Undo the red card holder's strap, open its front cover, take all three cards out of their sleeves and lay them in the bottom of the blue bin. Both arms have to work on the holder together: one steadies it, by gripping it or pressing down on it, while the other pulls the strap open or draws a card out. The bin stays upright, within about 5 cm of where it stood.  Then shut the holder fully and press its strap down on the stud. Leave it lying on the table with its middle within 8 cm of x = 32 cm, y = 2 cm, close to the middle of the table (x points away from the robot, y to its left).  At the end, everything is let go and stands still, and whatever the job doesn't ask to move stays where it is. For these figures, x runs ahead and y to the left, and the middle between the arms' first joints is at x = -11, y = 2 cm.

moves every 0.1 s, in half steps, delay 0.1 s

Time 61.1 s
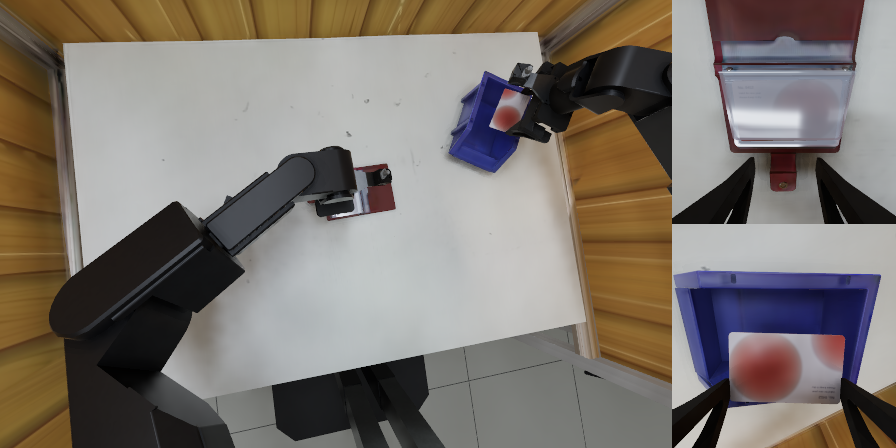C581 R610629316496598518533484593084e653561246 L514646271506600502518500402047e446584230

R482568501494496497500 L498516498
R488552498494498497500 L503508496e503468521
R493538505 L503506496e501460524
R493532507 L490498503501504506500
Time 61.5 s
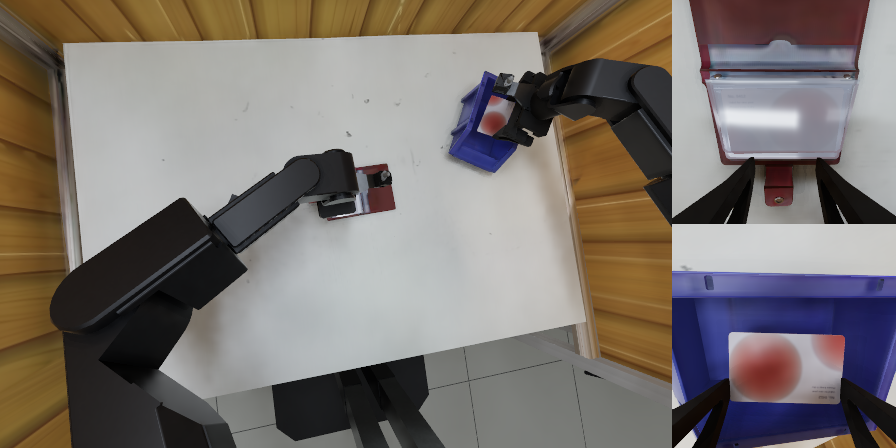C581 R609638316496599516532486594084e650565248 L515649270504600499518499402047e447582232

R490536503 L493496505
R486534500
R488522500 Le500468516
R490518501 L496502497e499462518
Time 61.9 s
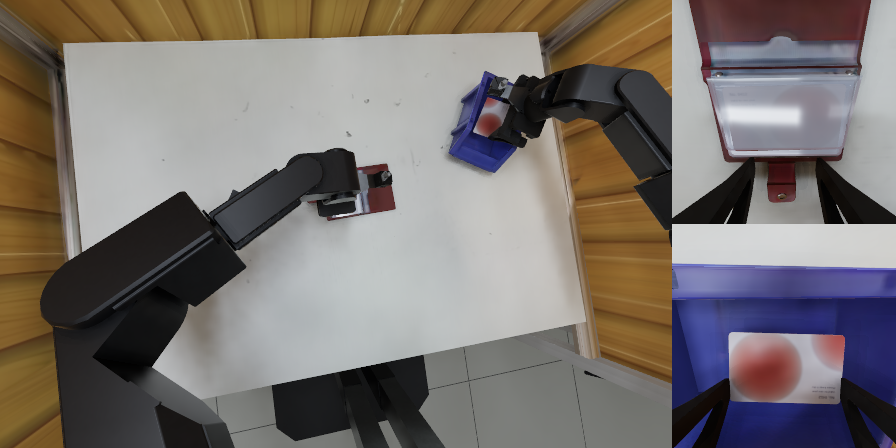C581 R610642317497599516533486593084e648566249 L515648271505600500518499402047e447580233

R488520502 L490498503
R488526500
R486528498 L505504495
R486524498 L505504495e504476513
